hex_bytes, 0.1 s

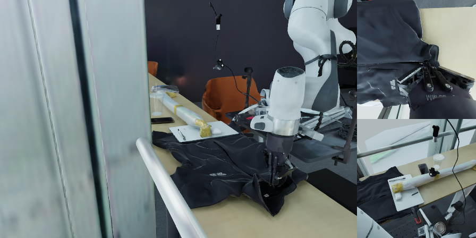R 300 471 714, 0 100 -1, 34 -1 -94, 8. Camera 534, 0 35 94, 100 0 0

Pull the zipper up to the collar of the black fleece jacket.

8028057FF800800800FFF
